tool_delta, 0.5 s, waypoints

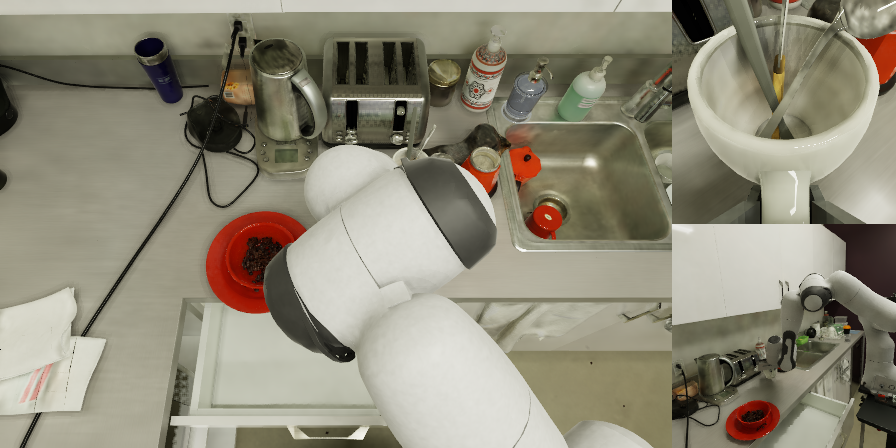R 131 850 514, 29 87 40, 81 0 -59, 7. Camera 1141, -1 89 45, 100 1 0

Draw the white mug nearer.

R491498521501501500493
